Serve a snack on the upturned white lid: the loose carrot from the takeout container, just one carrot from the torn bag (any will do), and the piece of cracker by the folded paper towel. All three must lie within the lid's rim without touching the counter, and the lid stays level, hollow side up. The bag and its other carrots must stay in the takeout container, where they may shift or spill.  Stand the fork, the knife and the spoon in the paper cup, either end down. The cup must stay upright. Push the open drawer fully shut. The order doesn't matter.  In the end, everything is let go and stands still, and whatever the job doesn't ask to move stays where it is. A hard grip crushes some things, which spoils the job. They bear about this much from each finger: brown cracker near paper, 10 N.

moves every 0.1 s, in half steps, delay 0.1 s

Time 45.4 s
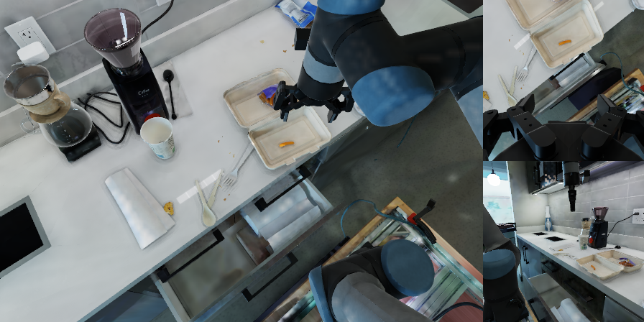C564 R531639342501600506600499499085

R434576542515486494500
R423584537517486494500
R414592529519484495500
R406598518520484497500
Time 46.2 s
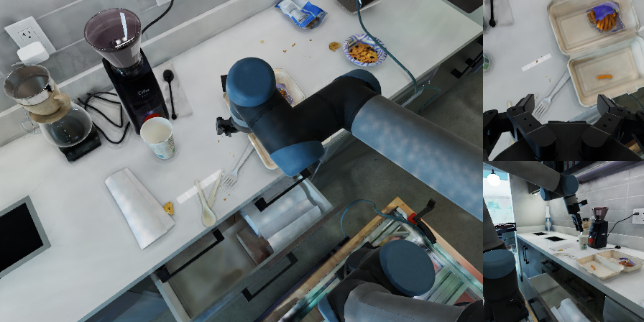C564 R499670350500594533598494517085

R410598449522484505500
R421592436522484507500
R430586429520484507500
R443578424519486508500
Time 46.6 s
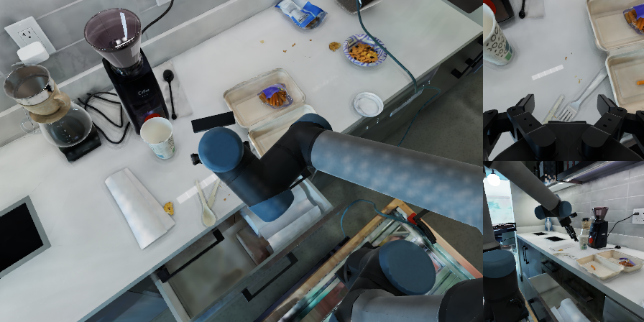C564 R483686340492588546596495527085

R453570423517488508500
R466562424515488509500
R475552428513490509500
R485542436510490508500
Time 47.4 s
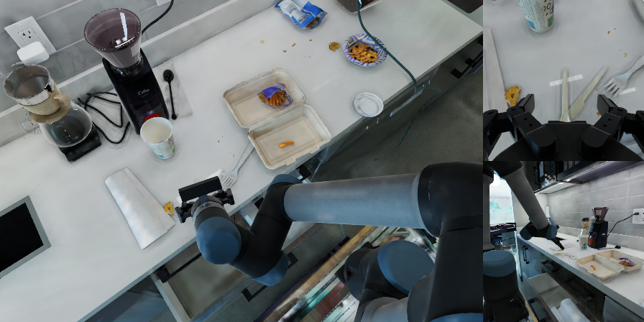C564 R473700319477578558593501537085

R505508495
R505506497
R505506497
R503506497
R503506497
R504504499
hold
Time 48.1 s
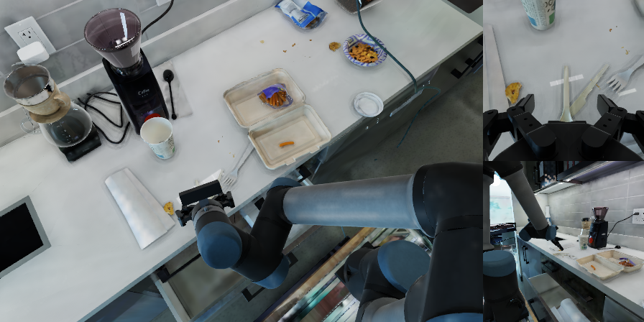C564 R473701319477579557593500537085

hold
hold
hold
R500506500500500500460
R500510500500500500460
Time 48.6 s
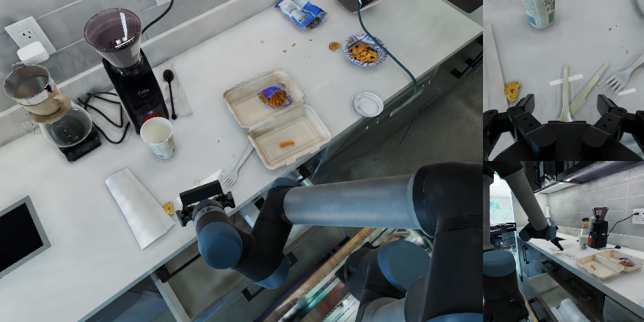C564 R474701319477579557593500537083

R500512500500500500460
R500510500500500500460
R500510500500500500472
R500510500500500500485
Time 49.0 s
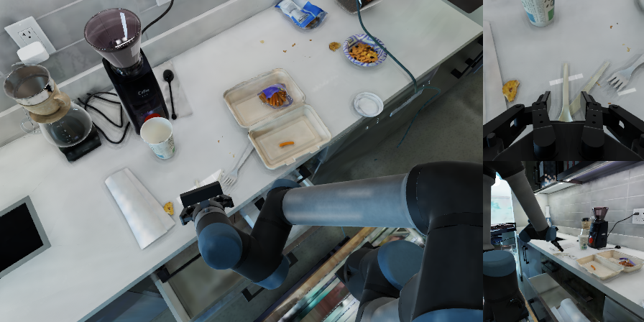C564 R474703319477579557593500537028

R500508500
R499508502
R499506502
R500508500
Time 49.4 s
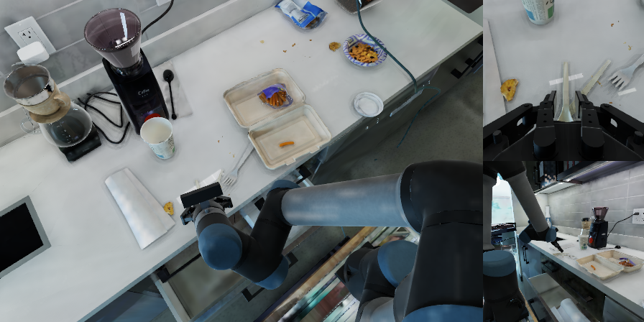C564 R474704319477579557593500537026

R500506500
R500506500
R499506502
R498506501
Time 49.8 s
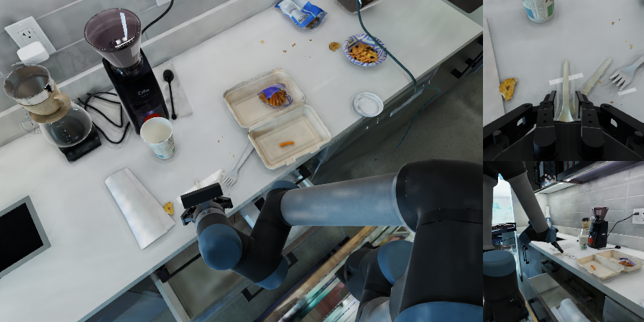C564 R474705319477579557593500537026

R500506500
R500506500
R501506502
R499508502
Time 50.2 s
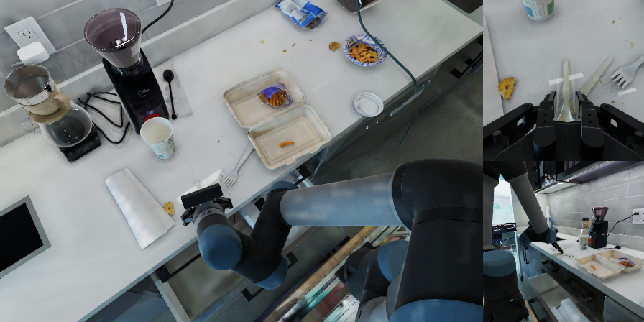C564 R474706319477579557593500537026

R501506502
R500504500500502500474
R500500500500502500474
R498500501500502500476
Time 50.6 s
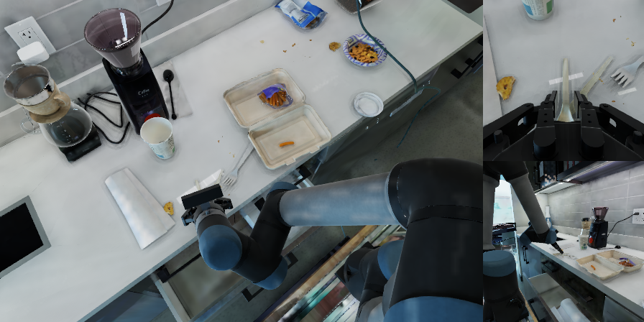C564 R474707319478579557593500536011

R499500502500500500489
R499500502500500500490
R498498501500500500491
R500500500500500500491
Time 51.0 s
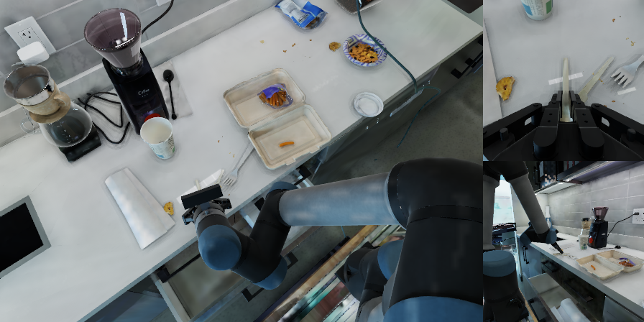C564 R474707319478579557593500536009

hold
hold
hold
hold
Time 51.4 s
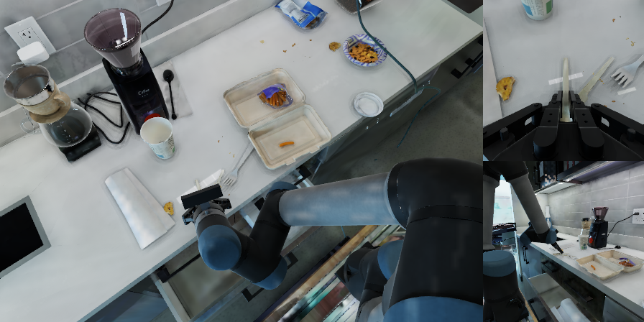C564 R474707319478579557593500536009

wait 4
R497498503499502502491
R487496507493508506491
R477492516485516512491
R465484526478526520491
R457476534472534526491
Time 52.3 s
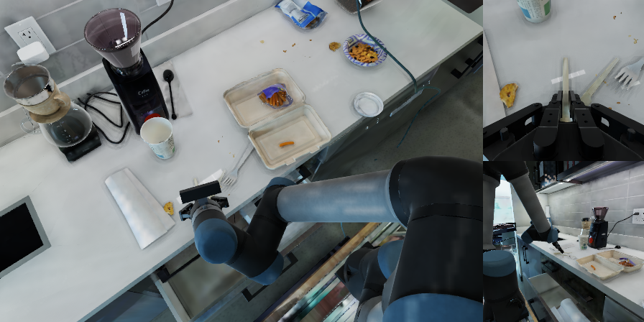C564 R470706321477582553596508528009

R450466540466542529491
R450456546461548531491
R450446552457554534491
R453434556455558534491
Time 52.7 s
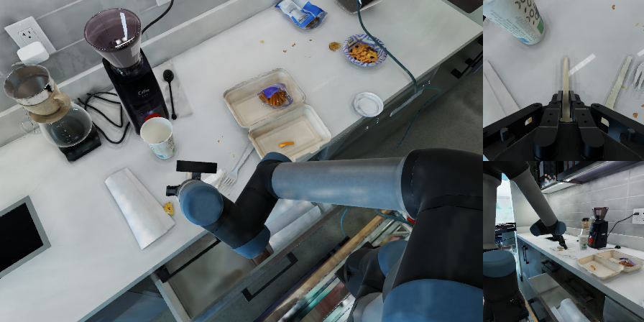C564 R462700329475588539595529495009

R456424555453560535492
R465414555453562533492
R470408553452562531492
R476404552454560529492
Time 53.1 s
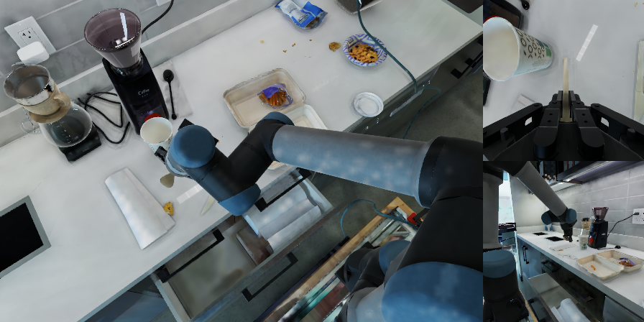C564 R455686339468592523577539449008

R483402546455558526492
R490406540459552523492
R494412533461546518492
R497424528469538514492
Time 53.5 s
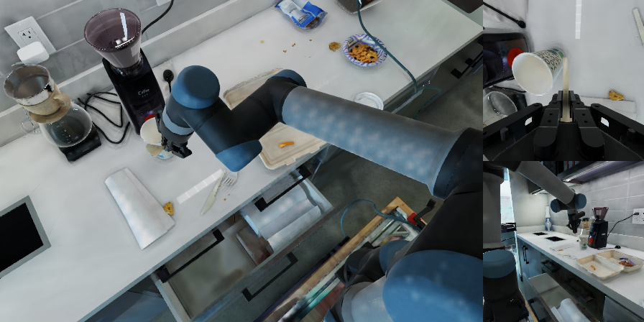C564 R452669346460591509549530418008

R499440521476528510492
R499462513487518507492
R500480506495508503492
R499490502
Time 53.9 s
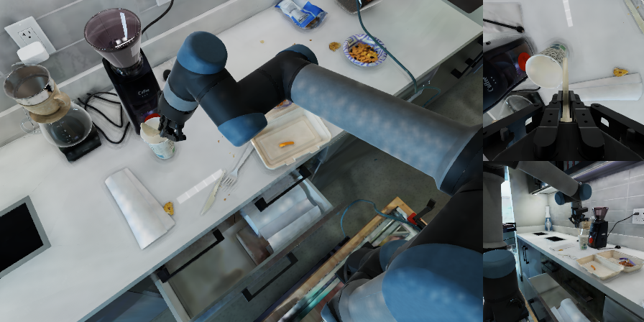C564 R452662349457590505536522409008

R501494502
R500496500
R500496500
hold
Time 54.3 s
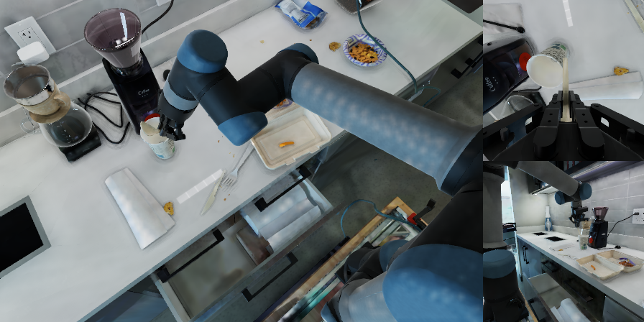C564 R452662349457590505535522409008

R486494516492510502492
R458490552473532501492
R433490586457550501492
R440494580461548500492
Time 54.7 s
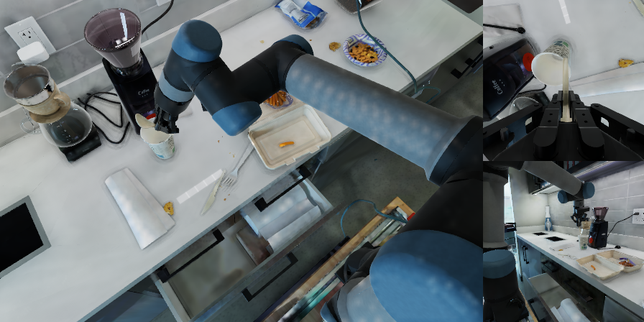C564 R446660356457590500520509402008

R470500543479526499492
R493504512494508500492
R501504502
hold
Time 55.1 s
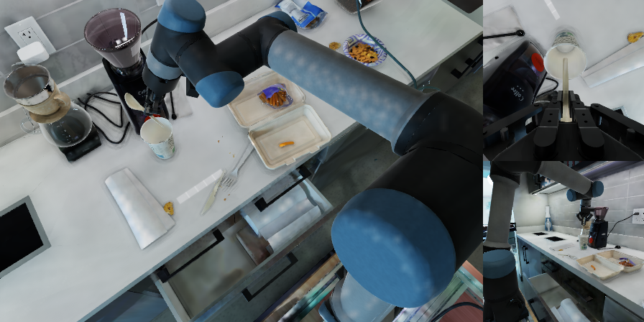C564 R442659362456590497509500400008

R500504500
R500504500
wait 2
R499518502
R495558505499500502492
R495606505499500504492
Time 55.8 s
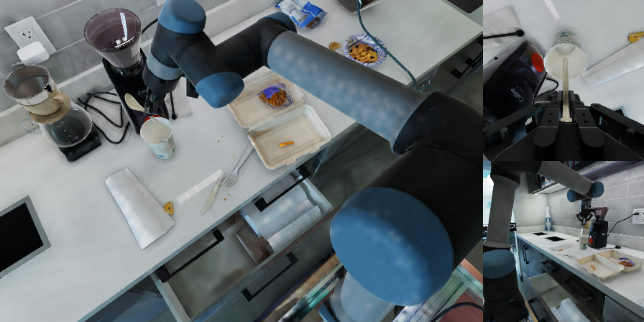C564 R441663362456590496509500400008

R498634501498500507492
R503628495498500507492
R504592493500500506492
R503544495
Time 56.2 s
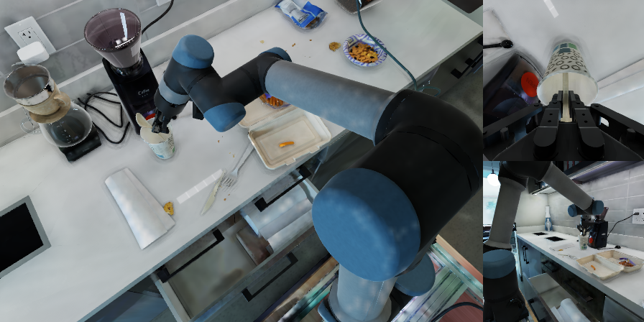C564 R441685362452588495508499400008

R501512498
hold
hold
hold
R499500498498500501518
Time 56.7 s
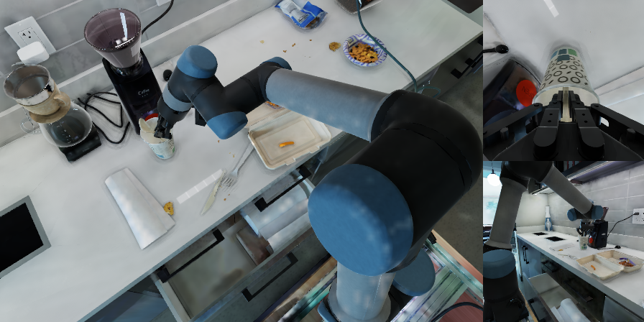C564 R442686362452587496508500400008

R499498498500500500518
R505488497505494495518
R509478494509488487508
R510468491511484485500
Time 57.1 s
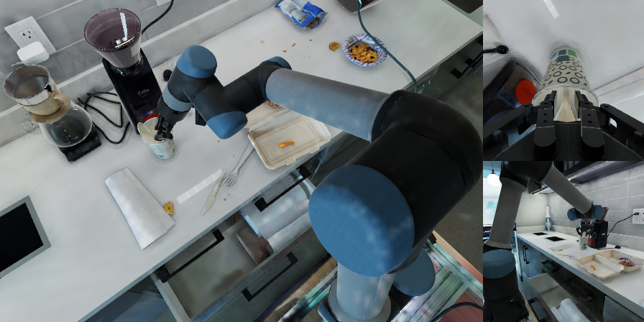C564 R443685361455589496512501401026

R508466490512484484500
R508464490513484486500
R508462490513482486500
R508462490513482486500
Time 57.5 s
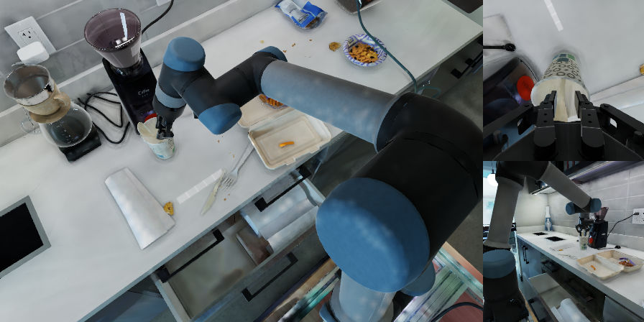C564 R445680360464593498522507403026

R508462490513482486500
R508462490513484486500
R508462490513484486500
R508462490513484486500
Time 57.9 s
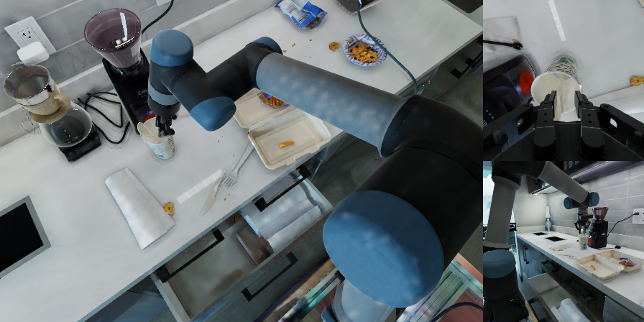C564 R447675358473596502533512406026

R507462488513484486500
R508460490513484486500
R510460489513482486500
R510462489513482486500
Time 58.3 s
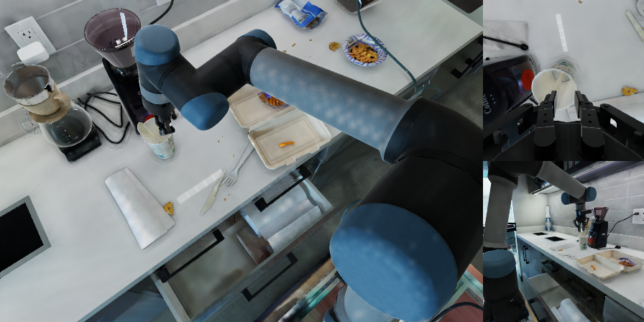C564 R449670357482598508543515411026

R504472491508488492500
R498484494503496497500
R498490499
R498492499
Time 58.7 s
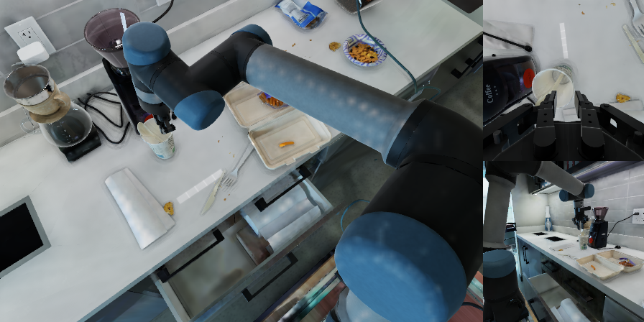C564 R449667356485598510548516414026

R498492499
R498494499
R499496498
hold
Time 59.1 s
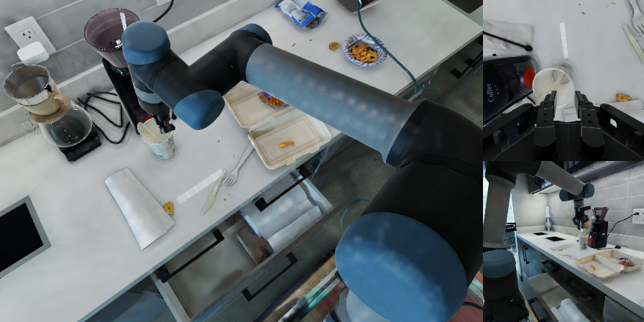C564 R449666356485598510548516414026

hold
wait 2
R504512493503496497500
R516544475513484486500
R537588451523468471500
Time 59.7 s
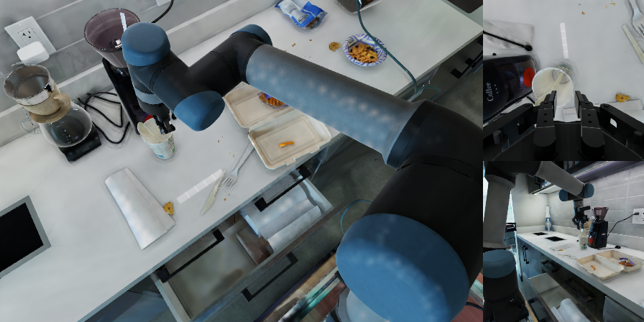C564 R450669354487598512551517416026

R558620429535454458500
R581630415541446450500
R596622409544442447500
R605602413542442446500
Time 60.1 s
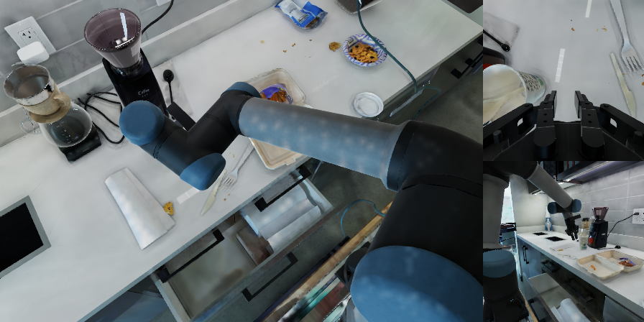C564 R463691340508593535579515441026

R602576424539448451500
R588550440533458458500
R560528462522472474500
R528512482509488487500
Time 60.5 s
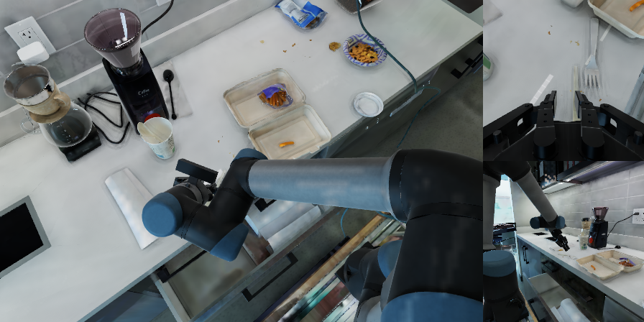C564 R479702328519579558595501468026

R509504496
hold
hold
hold
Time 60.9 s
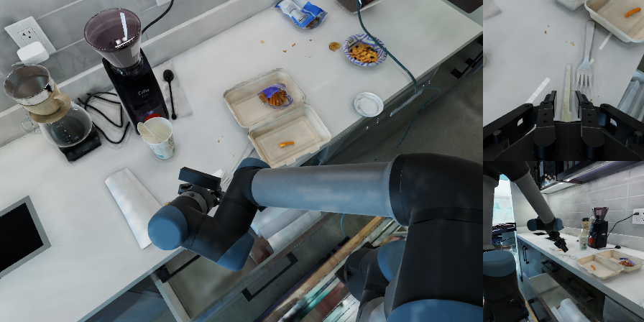C564 R480702328519579559595500469026

R501506502500502500507
R501510502500504500507
R501512502500504500506
R502510501
R501510502500504500500
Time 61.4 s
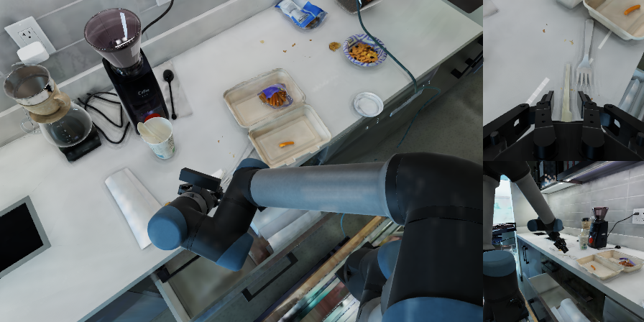C564 R480703328520579558595500467033

R502512501
R501512502
R501510502499504498500
R501510502
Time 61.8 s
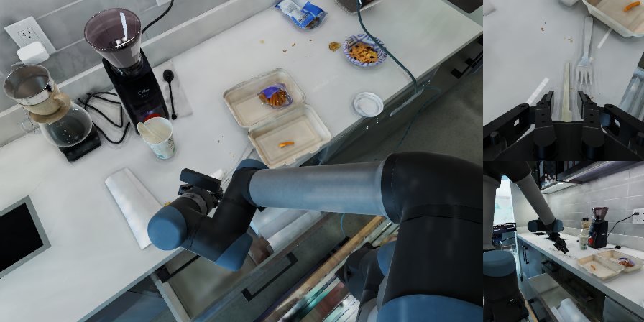C564 R480705328521579558594500466033

R501508502
R501508502500502500500
R502508501
R502510501
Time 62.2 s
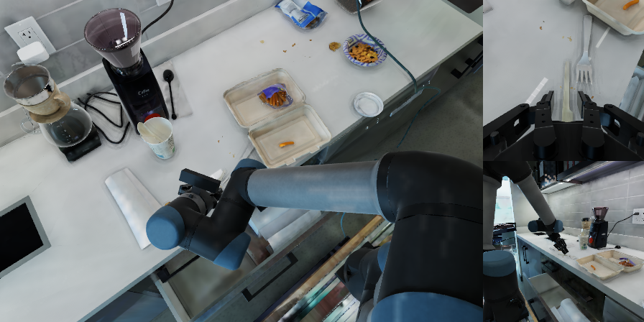C564 R480706328522579557593500464033

R502510501500504500500
R501510502
R501510502
R501510502
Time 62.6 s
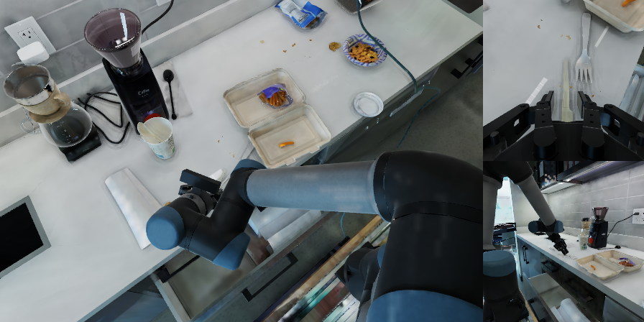C564 R480707328523579557593500463033

R501508502500504500500
R502508501
R502506501
R501504502
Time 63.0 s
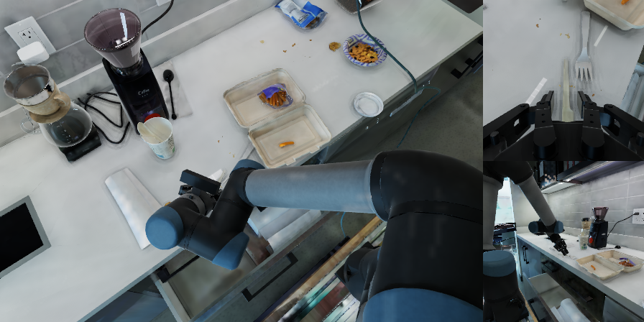C564 R480708328523579557592501461033

hold
hold
R500502500499500498467
R500502500499500498467
R500500500500500500470
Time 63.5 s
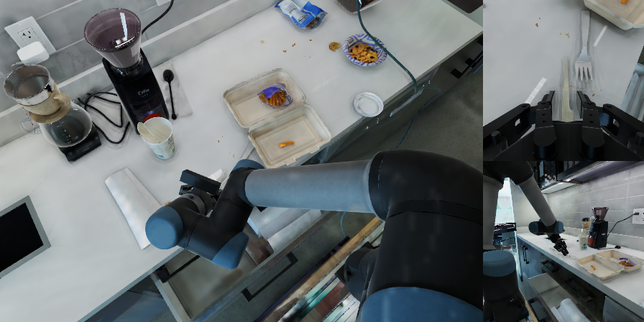C564 R480708328524579557592500461016

R500500500500500500484
R500500500500500500490
R500500500500500500490
R500500500500500500490
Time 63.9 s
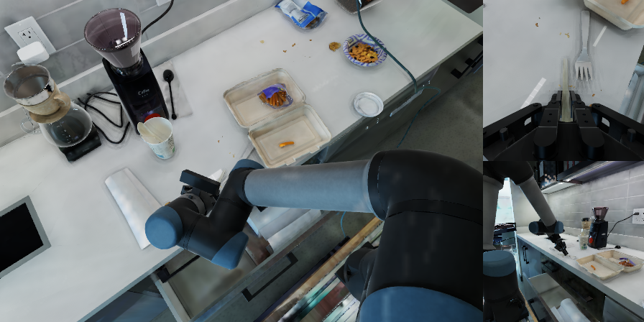C564 R480708328524579557592500461010

hold
hold
hold
hold
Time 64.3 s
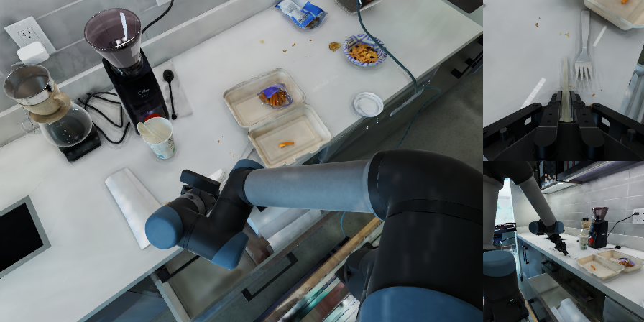C564 R480708328524579557592500461010

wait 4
R493496504497502505490
R475488515491512513490
R448474532482524525490
R424452551475538538490
R409428565468546545490
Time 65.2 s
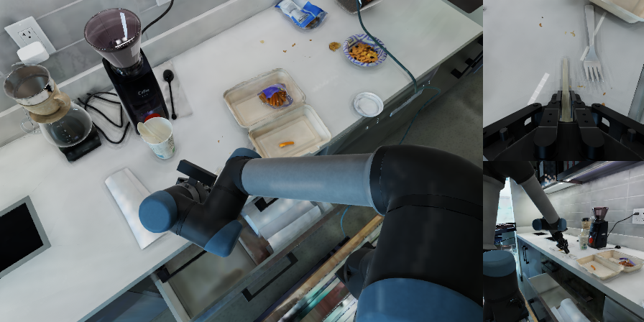C564 R473704333520587546586507449010

R404400575464554551490
R407378580462556553490
R416360584462554553490
R431354578466550550490
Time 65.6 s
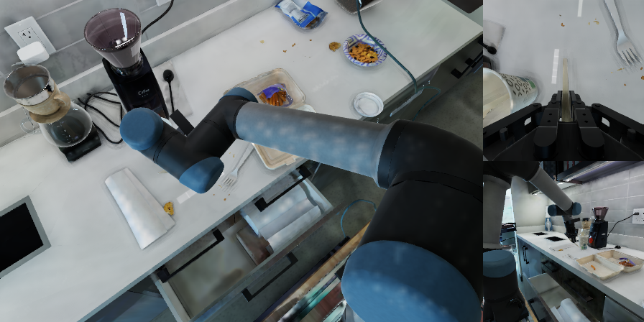C564 R456685347500598520559516421010

R448358569470542543490
R464382553478534533490
R480420534487520520490
R491462515494510510490
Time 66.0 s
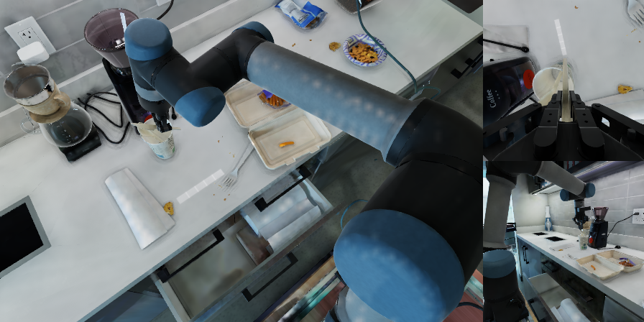C564 R448663357481598506536513408010

R499486502
R500494500
R500494500
R500494500
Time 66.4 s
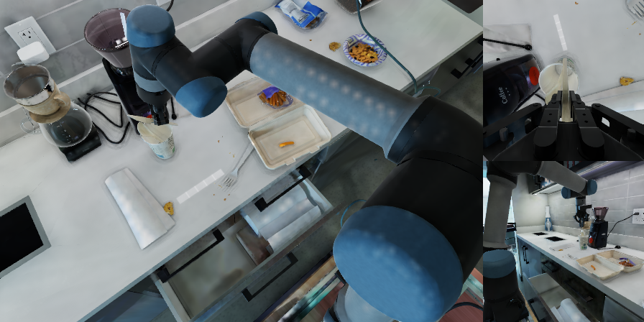C564 R447662357480598506535513407010

R500494500
hold
hold
R491500504494510510490
R473502515478530533490
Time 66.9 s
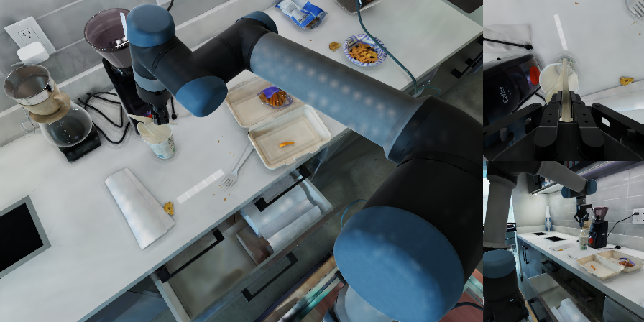C564 R447662358479598505534512407010

R460498527464546553490
R465492526465542548490
R483494515482522525490
R497500503495506505490
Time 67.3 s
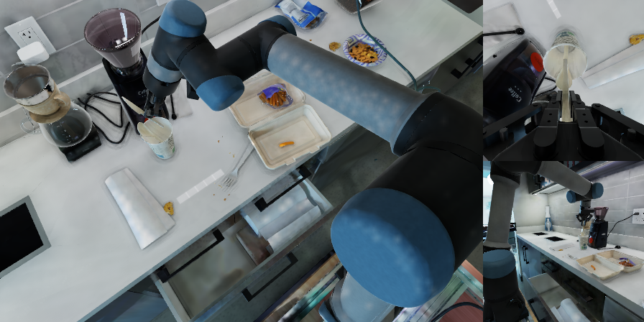C564 R441660362453588496508500400010

R502504499
hold
hold
hold
